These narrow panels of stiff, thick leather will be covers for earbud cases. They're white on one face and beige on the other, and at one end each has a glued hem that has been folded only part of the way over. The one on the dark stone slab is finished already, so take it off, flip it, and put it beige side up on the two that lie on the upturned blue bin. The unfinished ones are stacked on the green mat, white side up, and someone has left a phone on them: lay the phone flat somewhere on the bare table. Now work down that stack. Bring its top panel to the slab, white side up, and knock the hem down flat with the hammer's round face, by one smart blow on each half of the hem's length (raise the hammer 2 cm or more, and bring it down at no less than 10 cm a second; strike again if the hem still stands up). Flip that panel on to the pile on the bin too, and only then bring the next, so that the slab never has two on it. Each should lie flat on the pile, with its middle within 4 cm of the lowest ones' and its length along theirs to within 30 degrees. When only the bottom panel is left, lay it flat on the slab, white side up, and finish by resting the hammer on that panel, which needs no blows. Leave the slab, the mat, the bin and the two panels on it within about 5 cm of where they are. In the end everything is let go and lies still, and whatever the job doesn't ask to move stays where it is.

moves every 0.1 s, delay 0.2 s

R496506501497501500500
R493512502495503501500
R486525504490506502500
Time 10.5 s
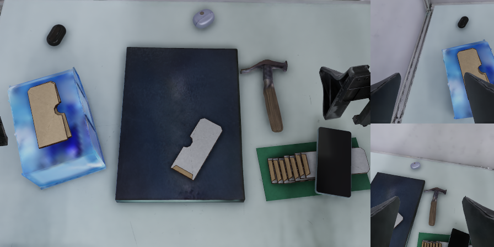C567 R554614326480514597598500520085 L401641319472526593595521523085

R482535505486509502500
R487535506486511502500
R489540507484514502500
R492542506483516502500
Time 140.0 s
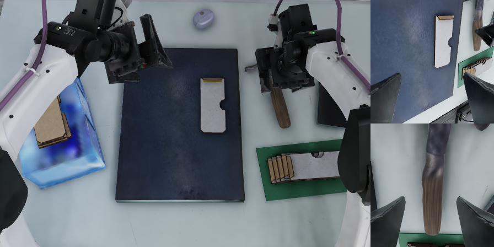C567 R551709366494595531599502515070 L477678359550576541583444502084

R501519501
R501518501
R501518500
R501519500
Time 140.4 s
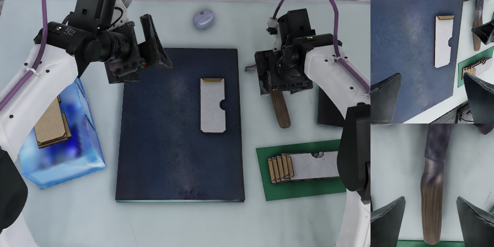C567 R551713366494595532599502514070 L477678359550576541583444502084

R501520499
R501517499
R501514499
R501511499
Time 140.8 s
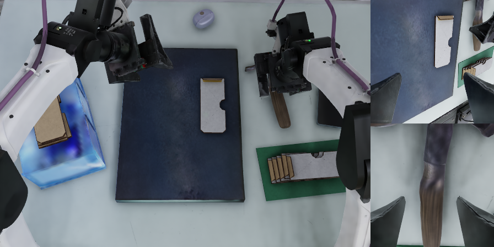C567 R551715367494595532599502514070 L476679359550576541583445502084

R501510499
R501510498
R501509498
R501507498
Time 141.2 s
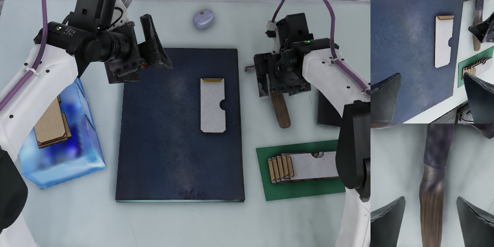C567 R551716367494595532599502514070 L476679359550576541583445502084

R501503499
hold
hold
R501501499499500499460
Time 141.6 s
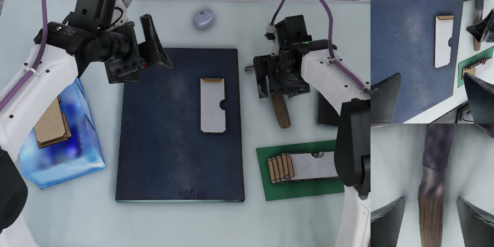C567 R551718367494595531599502514070 L476679359550576541583445502084

R501501499499500499460
R500501499499500499460
R499501499499500500486
R499501499499500500487
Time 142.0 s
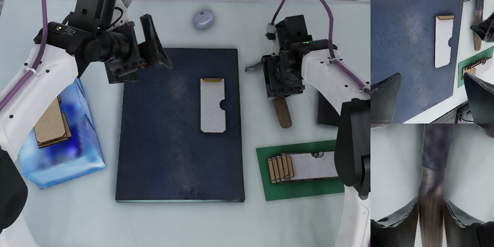C567 R552718367495595531599501514031 L476679359550576541583445502084

R499501499499500500487
R499501499499500500487
hold
R500496499
R501490499
R501477499500500501490
R501465499501501502490
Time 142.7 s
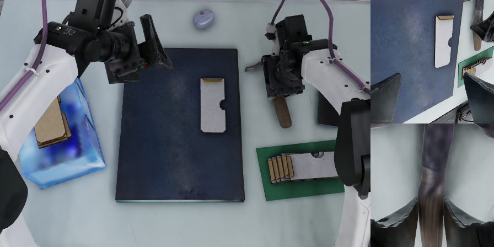C567 R552718367495595530599501514031 L476679359550576541583445502084

R496456498504503507490
R492448501508505512490
R485443503513508518490
R480438504517510523490
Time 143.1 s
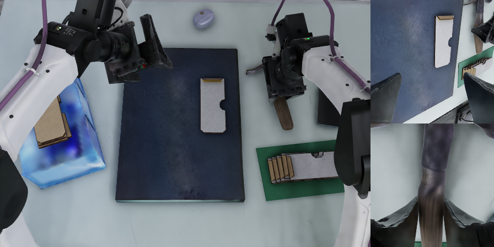C567 R552717364494597525599503514031 L476679359550576541583445502084

R475437505519511527490
R472439509521511530490
R469441513521510531490
R468443513520510532490
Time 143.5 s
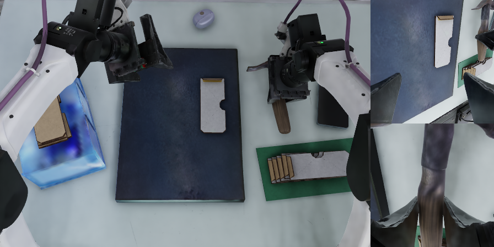C567 R549709359482594529598518505031 L476679359550576541583445502084

R467441514520508533490
R466440514520507534490
R466438513520505535490
R466437513520503536490
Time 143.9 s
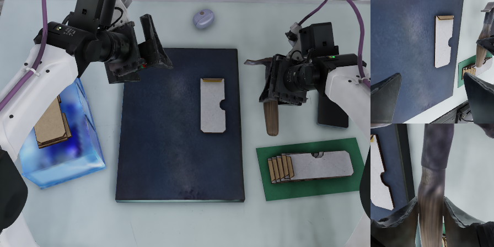C567 R543704357464585537591540496031 L476679359550576541583445502084

R465438512519501536490
R464438510519499536490
R464438509518496536490
R464438506518494537490
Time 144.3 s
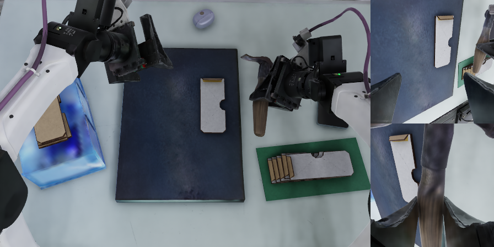C567 R536700356446572544577563491031 L476679359550576541583445502084

R464438505517492536490
R464441503517490536490
R463446500515487535490
R463454497514484534490
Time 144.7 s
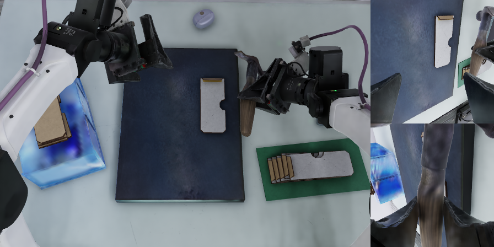C567 R528696355429553546556583491031 L476679359550576541583445502084

R464462493511481531490
R464465489511480528490
R469462489512481523490
R474461488513482519490
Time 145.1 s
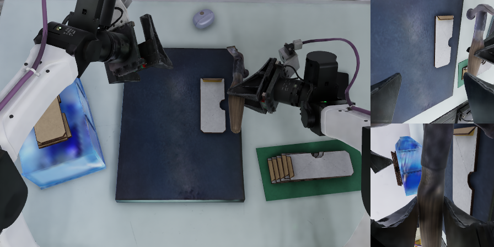C567 R520695356415531541531595493031 L476679359550576541583445502084

R479462488514484516490
R482464490514485513490
R484467491513486512490
R485468491513487511490
